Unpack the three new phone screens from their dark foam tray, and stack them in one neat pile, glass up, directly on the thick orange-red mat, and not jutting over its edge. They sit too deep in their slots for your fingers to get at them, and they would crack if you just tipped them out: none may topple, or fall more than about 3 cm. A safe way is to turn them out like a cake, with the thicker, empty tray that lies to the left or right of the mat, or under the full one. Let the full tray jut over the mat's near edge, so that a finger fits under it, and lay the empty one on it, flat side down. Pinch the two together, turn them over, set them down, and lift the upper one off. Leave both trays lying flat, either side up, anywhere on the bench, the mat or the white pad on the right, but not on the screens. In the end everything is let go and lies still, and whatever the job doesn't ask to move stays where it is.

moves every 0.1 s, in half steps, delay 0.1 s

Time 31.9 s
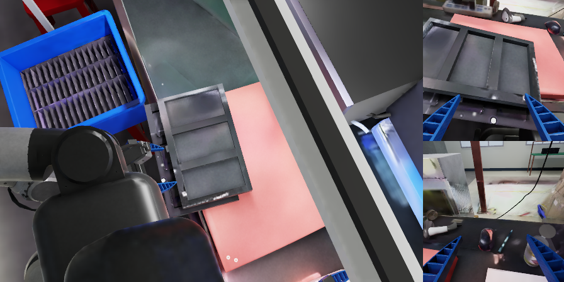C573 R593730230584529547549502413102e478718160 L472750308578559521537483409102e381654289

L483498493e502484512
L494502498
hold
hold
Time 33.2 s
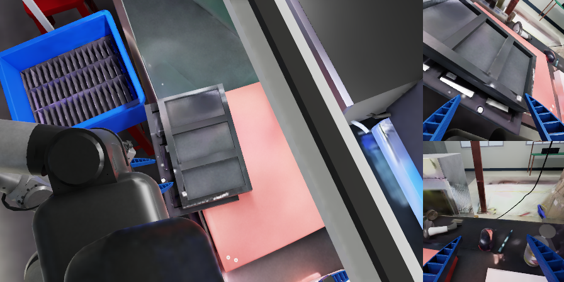C573 R593730230584529547549502413102e478718160 L468756303581551528555448435102e381663297

L492544466458470472500e519586534
L490544466458472472500e526586537
L487542469460478471500e533586540
L487536475462484471500e540582540
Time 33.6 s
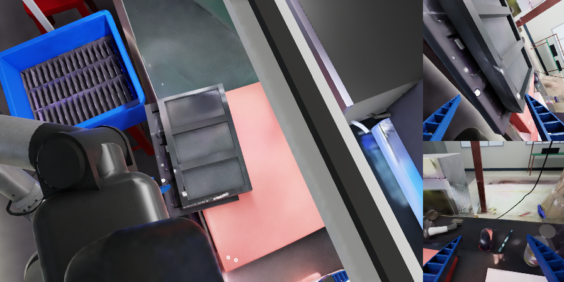C573 R593730230584529547549502413102e478718160 L466764298584542533552421469102e385679304

L484530487468490474500e545574542
L486522498472494473500e548568541
L490516509477498473500e551562538
L495508517483502473500e552554537
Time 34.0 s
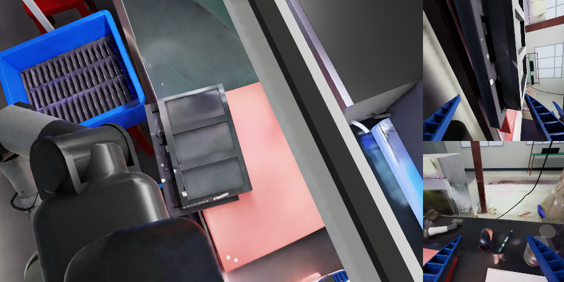C573 R593730230584529547549502413102e478718160 L462769296589532532536407494102e394694312

L498500525487506475500e549544533
L500494526490508476500e542534528
L503492525493508480500e537526522
L505494519495506485500e528518516
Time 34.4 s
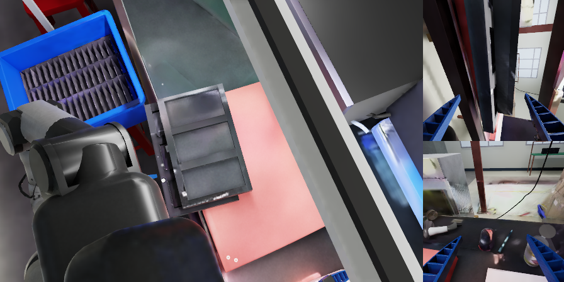C573 R593730230584529547549502413102e478718160 L461769302594519527519402502102e402702319

L504496512499504493500e517510511
L503500503e508504506
hold
hold
